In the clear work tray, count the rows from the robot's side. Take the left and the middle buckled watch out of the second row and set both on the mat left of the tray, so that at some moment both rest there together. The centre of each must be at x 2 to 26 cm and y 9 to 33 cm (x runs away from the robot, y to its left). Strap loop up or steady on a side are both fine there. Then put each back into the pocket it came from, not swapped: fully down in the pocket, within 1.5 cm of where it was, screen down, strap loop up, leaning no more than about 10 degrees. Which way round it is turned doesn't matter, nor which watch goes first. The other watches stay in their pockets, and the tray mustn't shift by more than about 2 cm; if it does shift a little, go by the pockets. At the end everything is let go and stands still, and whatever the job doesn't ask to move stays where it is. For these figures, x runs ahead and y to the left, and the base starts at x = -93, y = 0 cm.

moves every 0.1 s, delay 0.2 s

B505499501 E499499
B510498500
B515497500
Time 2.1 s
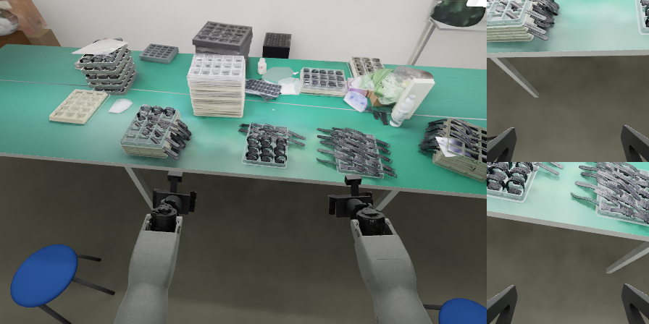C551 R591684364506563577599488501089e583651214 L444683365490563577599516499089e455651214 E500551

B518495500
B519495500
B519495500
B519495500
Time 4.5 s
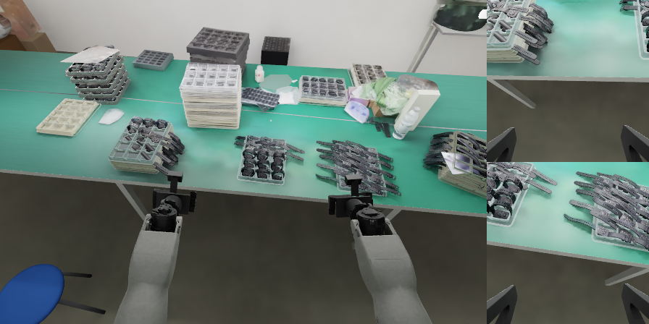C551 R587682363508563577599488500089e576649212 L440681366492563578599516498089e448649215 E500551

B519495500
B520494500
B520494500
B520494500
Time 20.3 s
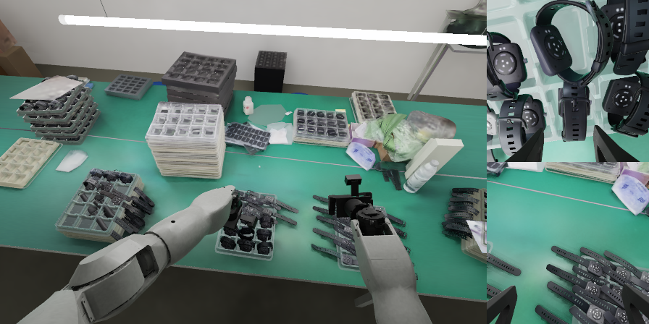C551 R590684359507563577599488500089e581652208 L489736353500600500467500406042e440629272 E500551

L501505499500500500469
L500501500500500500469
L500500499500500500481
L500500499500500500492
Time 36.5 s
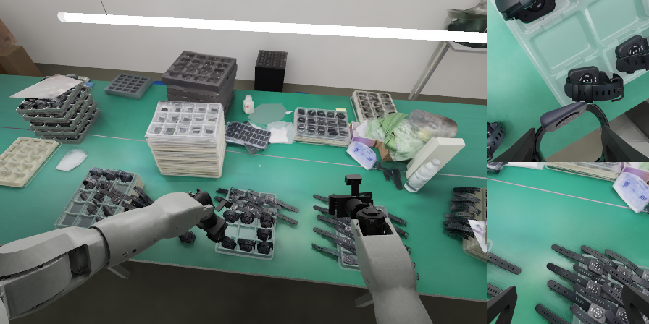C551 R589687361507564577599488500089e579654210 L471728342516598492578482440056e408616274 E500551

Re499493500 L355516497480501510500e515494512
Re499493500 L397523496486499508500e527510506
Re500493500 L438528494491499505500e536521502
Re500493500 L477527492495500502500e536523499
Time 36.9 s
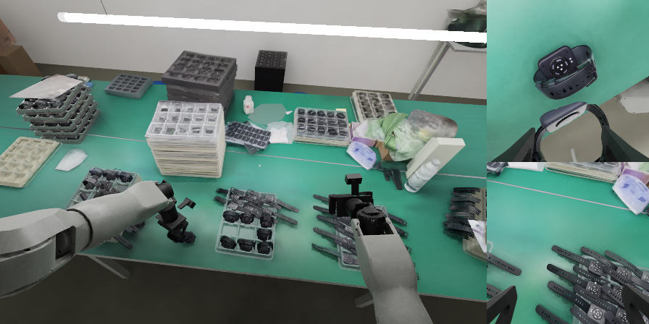C551 R589686361507564577599488500089e579654210 L431731343507596473578477441056e405608279 E500551

Re500493500 L504521493e531518498
Re499493500 L509512498e523511499
Re499493500 L502507501e519506500
Re500493500 L496501503501499501530e513501501
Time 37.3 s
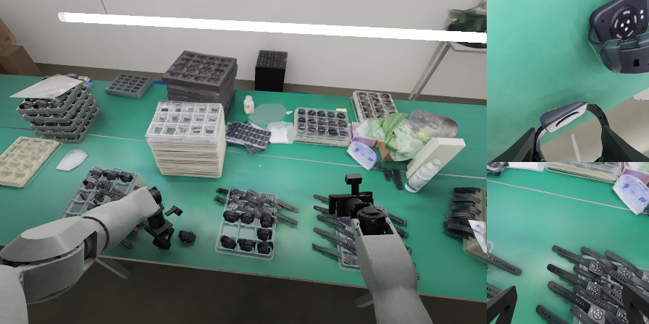C551 R589686361507564577599488500089e579654210 L421741339504594466578476443056e413616278 E500551

Re500493500 L494499501500499501530e508498500
Re500493500 L495498501500499501521e507497501
Re499493500 L494498501e507497501
Re499493500 L495498501e507497501
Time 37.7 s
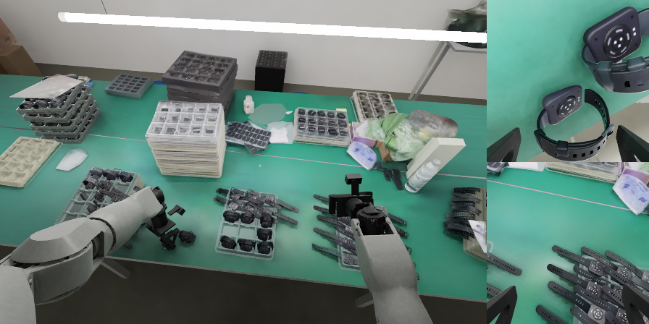C551 R589686361507564577599488500089e579654210 L422741341505594467578476443083e416618278 E500551

Re500493500 L495498501e507497501
Re500493500 L496499500e507497501
Re499493500 L497499501e507497501
Re499493500 Le507497501
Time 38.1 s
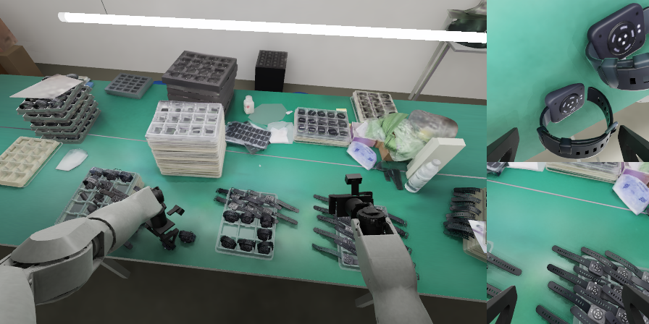C551 R589686361507564577599488500089e579654210 L421741341504594467579476443084e416618278 E500551

Re500493500 Le507497501
Re500493500 Le506497501
Re499493500 Le506497501
Re499493500 Le506497501
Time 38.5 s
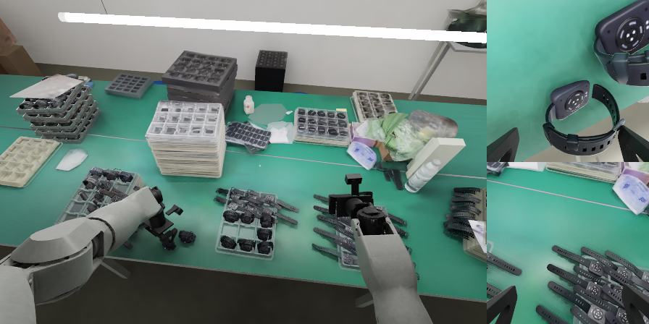C551 R589686361507564577599488500089e579654210 L420741341504594467579477443084e416618278 E500551

Re500493500 Le506497500
Re500493500 L501498500e507497500
Re500493500 Le506497500
Re499493500 Le506497501
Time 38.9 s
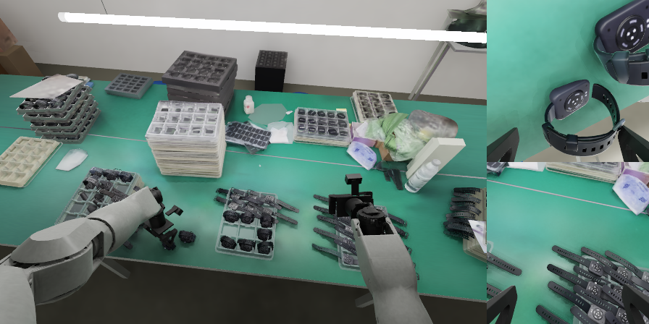C551 R589686361507564577599488500089e579654210 L420741341504594467579477443085e416618278 E500551

Re499493500 L501499499e507497501
Re500493500 Le507497501
Re500493500 Le507497501
Re500493500 Le507497501
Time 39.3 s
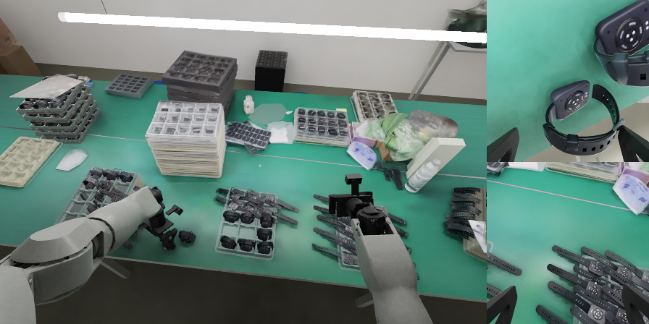C551 R589686361507564577599488500089e579654210 L420741341504594467579477443084e416617278 E500551

Re499493500 Le507497501
L501484501
L502470503
L500466503502508498500
L496467509505515497500
L499480506506523496491
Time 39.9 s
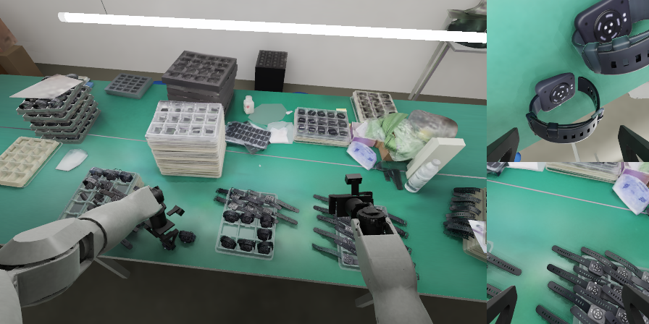C551 R589686361507564577599488500089e579654210 L422737339504594465578476442084e410615277 E500551

L502490502505527496491e486492493
L504495500505529496489e489497491
L506500495505528495495
L505500494504529494491
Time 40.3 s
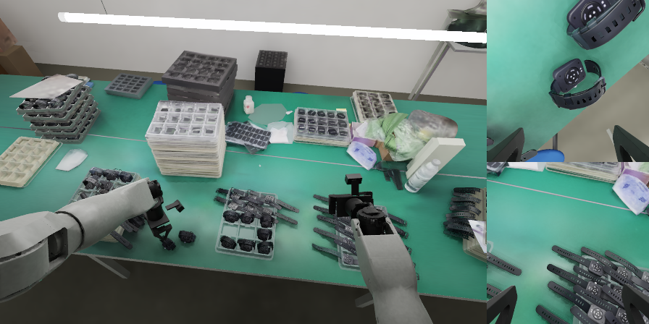C551 R589686361507564577599488500089e579654210 L420729344497597474554480418075e402608276 E500551

L499497498505529496494
L501495503506528496491e488498488
L504493507507528495494e489501486
L505498499506528494491
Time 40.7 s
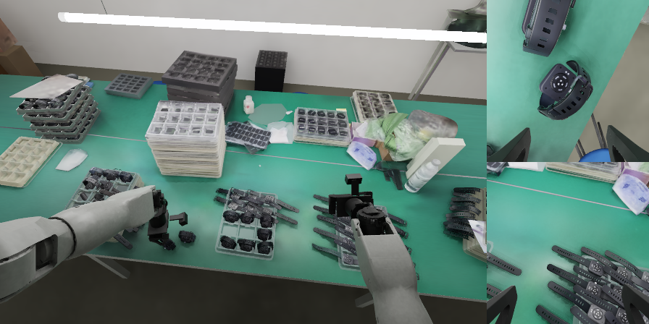C551 R589686361507564577599488500089e579654210 L421730342494598481515483403063e398606273 E500551

L502504488504529495494
L500502492504527496492
L501497500505524496495e491501487
L503495503505520497494e493504487
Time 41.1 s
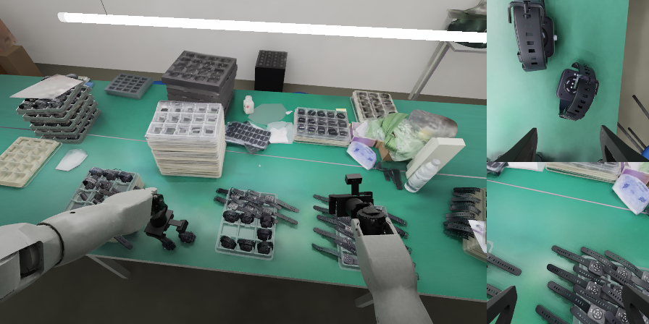C551 R589686361507564577599488500089e579654210 L423730343496600492475491404052e394606270 E500551

L503498499504517496500
L502506489500513498500
L502506491500510499500
L503504496501505499500e501506493
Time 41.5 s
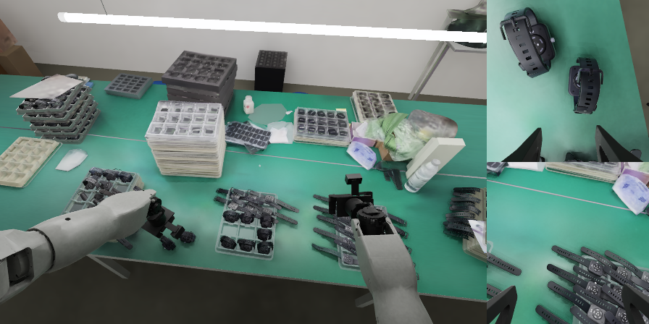C551 R589686361507564577599488500089e579654210 L423729345499600500450499414045e392606267 E500551

L503505497e502508492
L502506493
L500506491
L501501496
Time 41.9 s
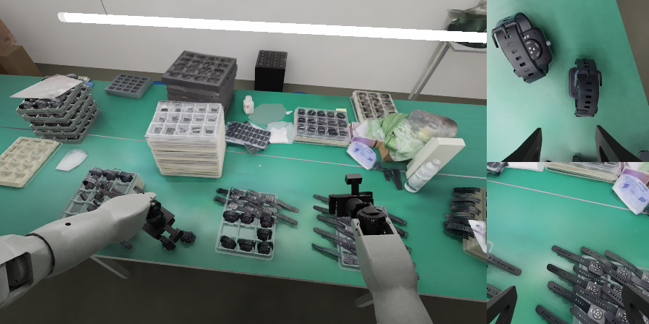C551 R589686361507564577599488500089e579654210 L424730344500600502444501417045e391608265 E500551

L501499500
L501498500
L501498500
L501498501
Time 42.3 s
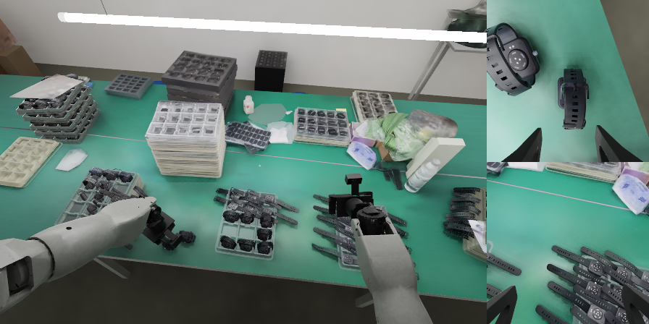C551 R589686361507564577599488500089e579654210 L424732341500600500444500417045e392609264 E500551

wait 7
L499507499
L498514498
L498518496
L498518493
L497516492
L497511494
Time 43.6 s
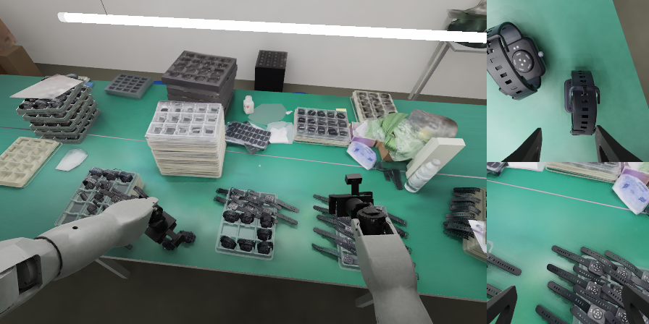C551 R589686361507564577599488500089e579654210 L425736343500600501444501417045e394610265 E500551

L497505497500499500466
L497502498500499500466
L496501499500499501479
L496501499500499501492
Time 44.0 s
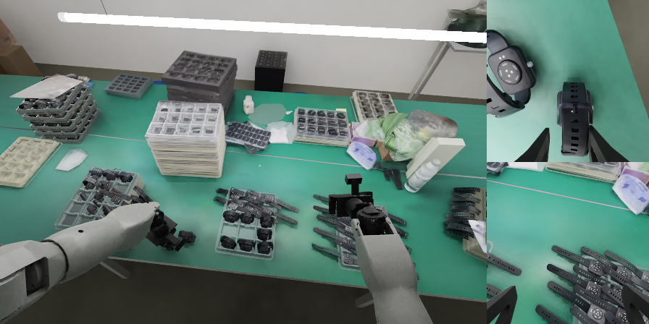C551 R589686361507564577599488500089e579654210 L425739341500600500444501417026e396612265 E500551

L497500499500499500493
L497500499500499500493
L497491499
L497481499
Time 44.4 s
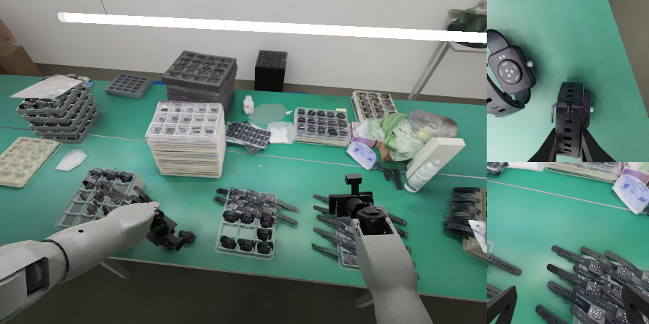C551 R589686361507564577599488500089e579654210 L425739341500600500444501417019e395612265 E500551

L496472500
L499468499
L502476504
L504486505e496497497
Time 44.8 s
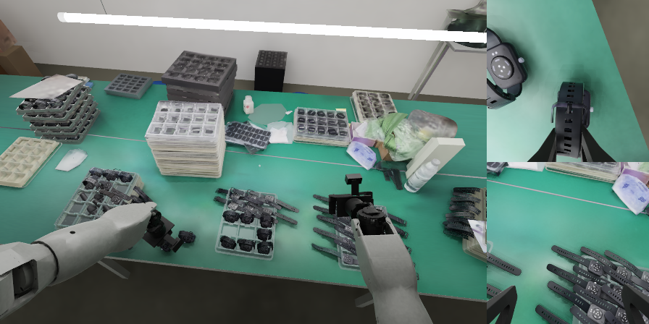C551 R589686361507564577599488500089e579654210 L423735339499600499444499417019e392610263 E500551

L503494502e500501497
L505497498
L505500494
L505498496
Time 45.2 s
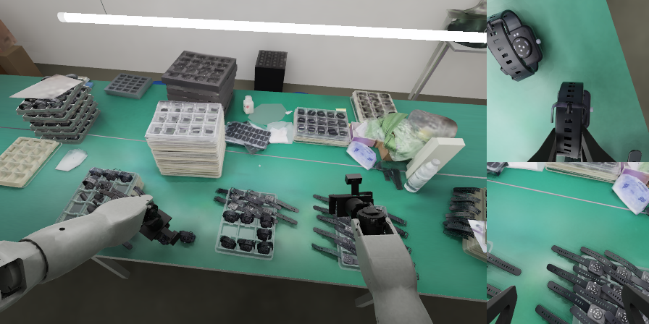C551 R589686361507564577599488500089e579654210 L422730342499600502446501416019e390608262 E500551

L504496500
L503496501
L501497501
L501498500
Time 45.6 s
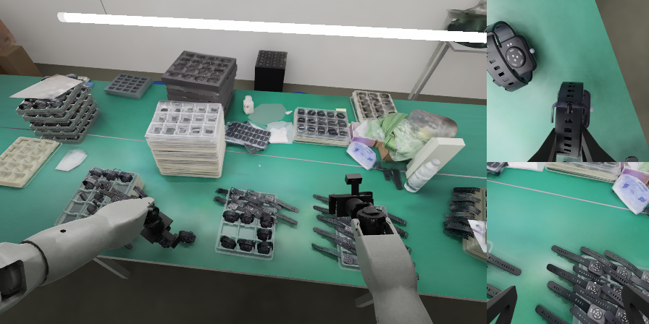C551 R589686361507564577599488500089e579654210 L423731340500600501445500417019e390608262 E500551

hold
L500498501
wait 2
L504485501
L507472501
L527472506502496500490
L541477514503492500490
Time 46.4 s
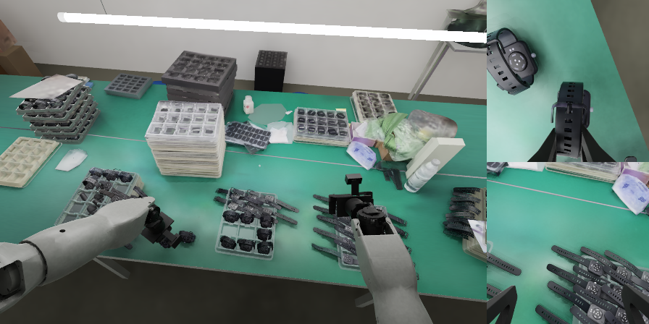C551 R589686361507564577599488500089e579654210 L425729339500600499444499417019e389608262 E500551

L558489514503491498490
L570497510502493497490
L569499510502493498490
L566499509502493498490
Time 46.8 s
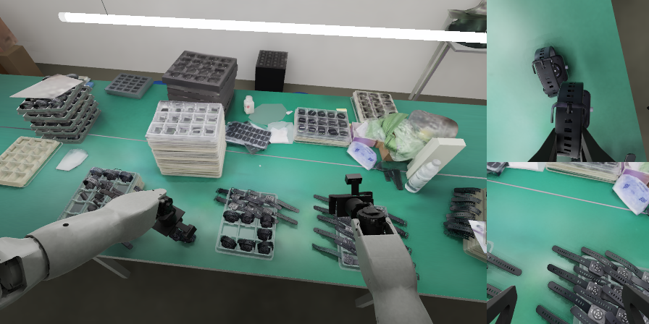C551 R589686361507564577599488500089e579654210 L439721344499600503454502411019e391608264 E500551

L564500509502492498490e534522510
L563500509502492498490e536523509
L563503508502492499490
L562504506501492499490
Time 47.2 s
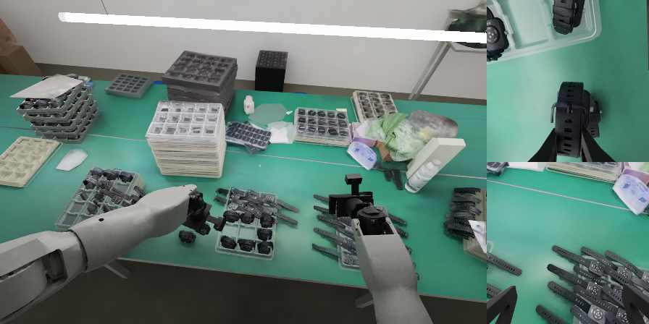C551 R589686361507564577599488500089e579654210 L464719349502600507464507407019e403615270 E500551

L559503509502491499490
L559501511502491499490
L555502510502492499490
L552503510502492499490
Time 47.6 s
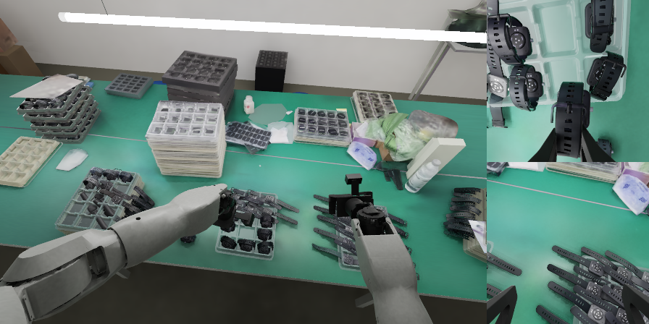C551 R589686361507564577599488500089e579654210 L487720352502600509474509404019e418622274 E500551

L535515505501494499490
L519527499500497500490
L504532494
L495530493
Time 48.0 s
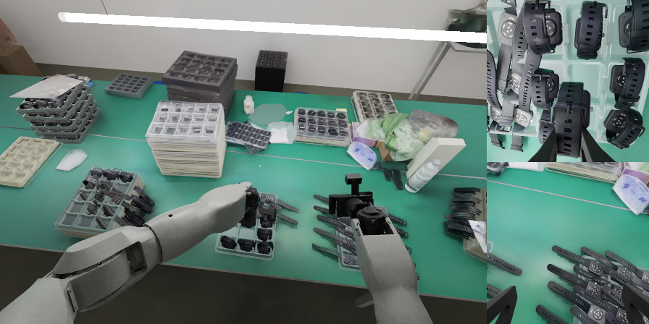C551 R589686361507564577599488500089e579654210 L506722355504599512483513402019e432627277 E500551

L495520496
L496513498
L499506500
L499502502
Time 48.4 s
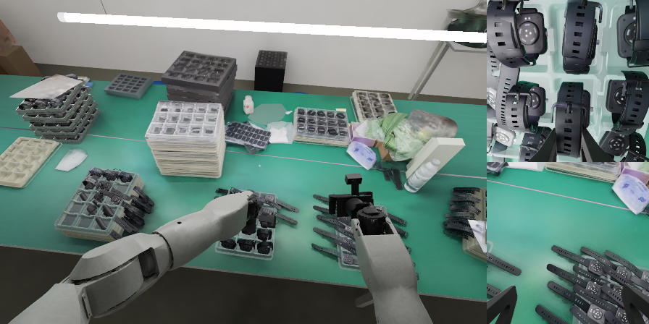C551 R589686361507564577599488500089e579654210 L505733352503599511483511402019e437630275 E500551

L498501502
L497501502
L497500502
L498500501
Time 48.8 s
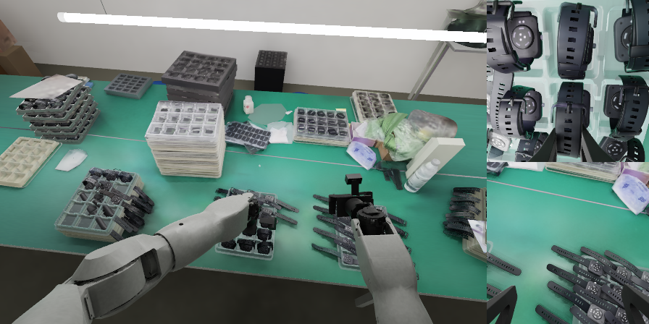C551 R589686361507564577599488500089e579654210 L506734352503599511483511402019e438631275 E500551

hold
hold
hold
L500498500
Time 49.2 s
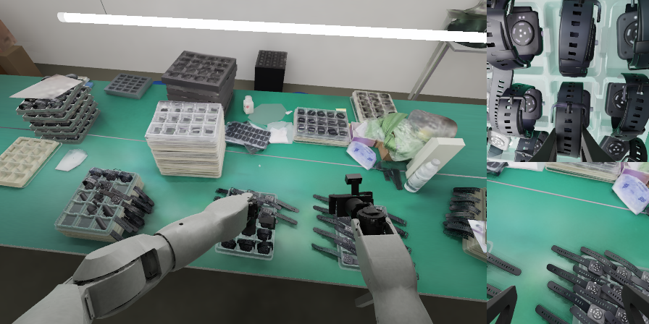C551 R589686361507564577599488500089e579654210 L505734352503599511484511402019e438631275 E500551

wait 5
L500502500
L500506500
L500508499500499500490
L501506499
L501505497
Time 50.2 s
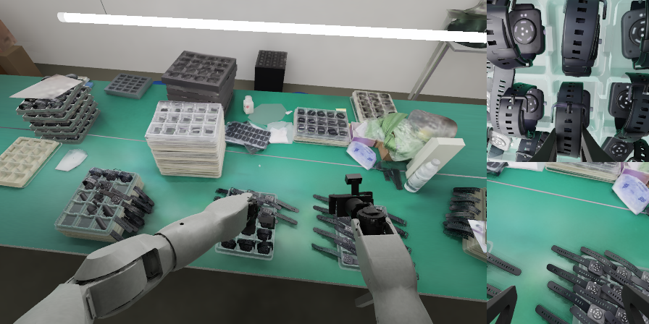C551 R589686361507564577599488500089e579654210 L505735353502599512484512402019e439631275 E500551

L501507497
L500508496
L500507496
L501503497
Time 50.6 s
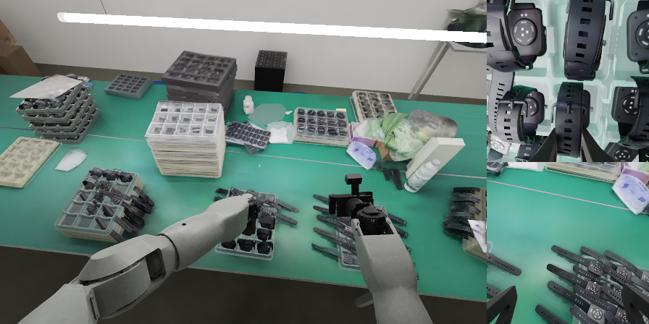C551 R589686361507564577599488500089e579654210 L505737353502599512484512402019e441631275 E500551

L501501498
hold
hold
L500500499500500500525
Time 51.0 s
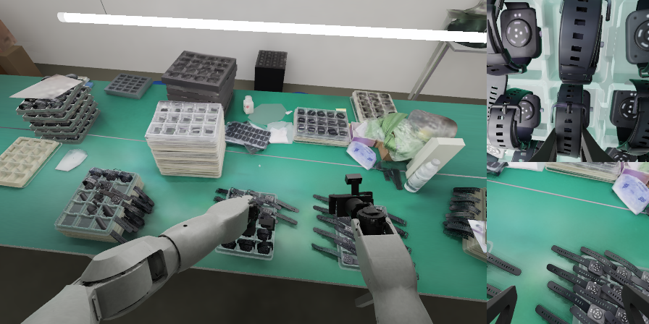C551 R589686361507564577599488500089e579654210 L505738353502599512484512402019e441632274 E500551

L500499499500500500525
L500499500500500500519
hold
hold
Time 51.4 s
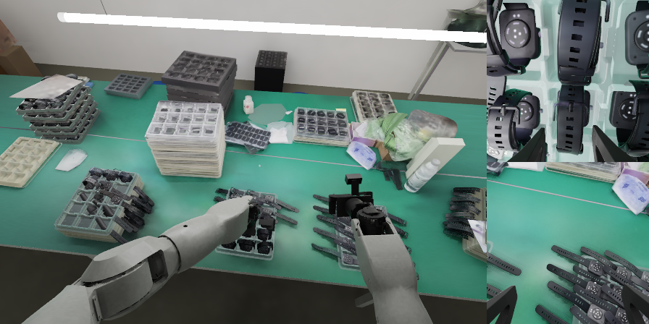C551 R589686361507564577599488500089e579654210 L505738353502599512484512402041e441632274 E500551

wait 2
L500485500
L500471499
L489457500
L476451503500500500500
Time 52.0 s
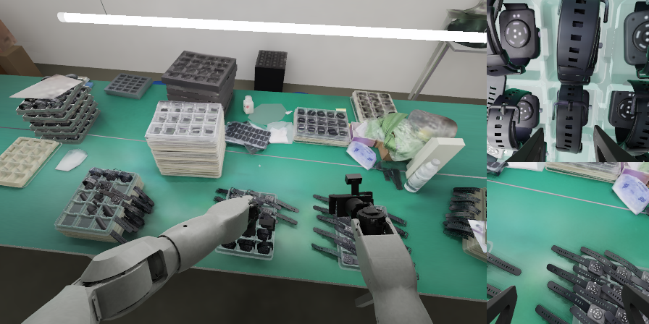C551 R589686361507564577599488500089e579654210 L505737352502599511485511402042e440631274 E500551

L454466505499500501500
L440483505498499501500
L436494500497500501500
L437498495496500501500
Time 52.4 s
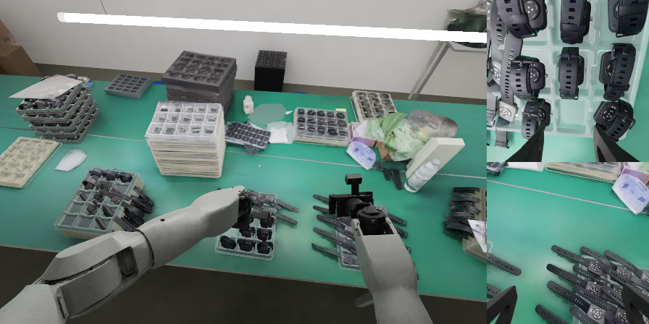C551 R589686361507564577599488500089e579654210 L496723353502599510484510402042e426626274 E500551

L440498495497500501500
L441497497497500501500
L442496497497500501500
L441496498497500501500e474490487
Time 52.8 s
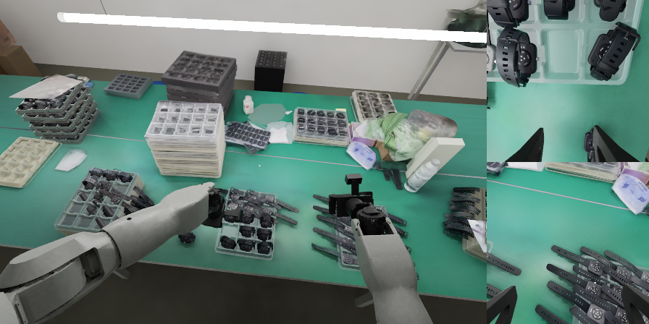C551 R589686361507564577599488500089e579654210 L472723353501600506485506401042e413621271 E500551

L444497499497500501500e478491487
L448499497497500501500
L458510493497499502500
L468518493
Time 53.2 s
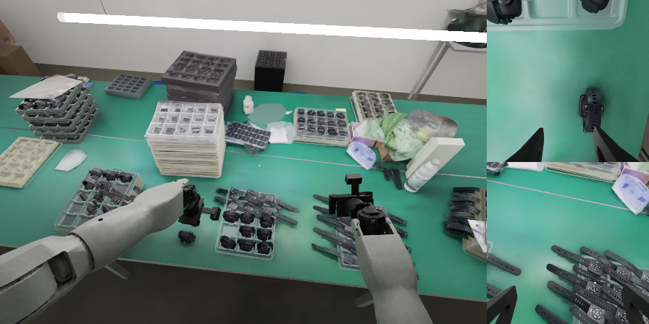C551 R589686361507564577599488500089e579654210 L452722353501600503483503401042e404618267 E500551

L483521493
L496521492
L504515494
L504510496
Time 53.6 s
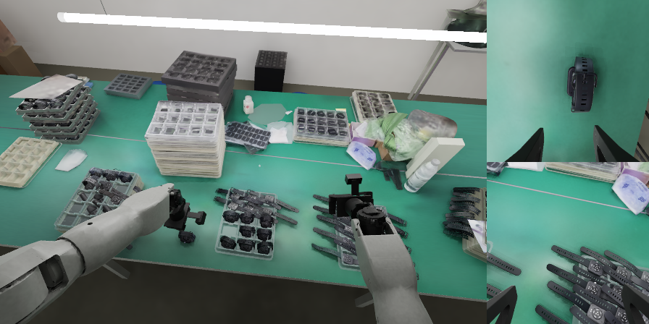C551 R589686361507564577599488500089e579654210 L440728351499600501485501401042e402618265 E500551

L501504498
hold
hold
hold
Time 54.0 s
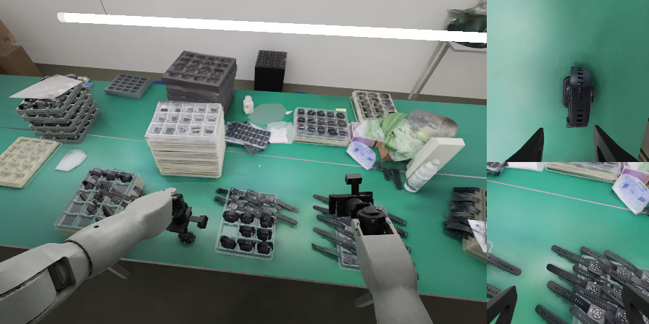C551 R589686361507564577599488500089e579654210 L441732349500600500484500401042e404620265 E500551

L501505497500503500500
L502511494500507500500
L503516492499505500500
L504517493
L504514496
